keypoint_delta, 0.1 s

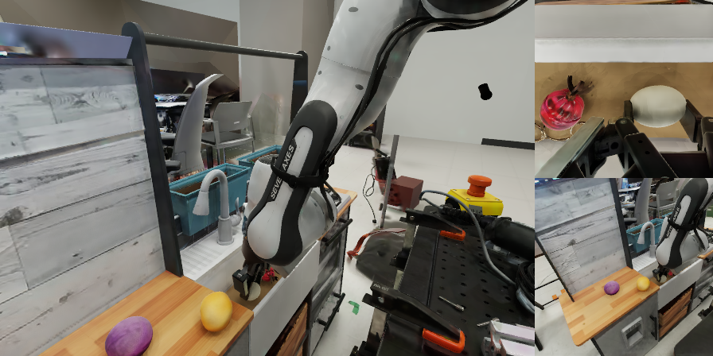R -39 482 547, -16 98 12, -53 1 -85, 48. Camera 542, 0 34 94, 100 0 0

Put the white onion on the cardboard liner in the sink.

R499514497474498471516497539
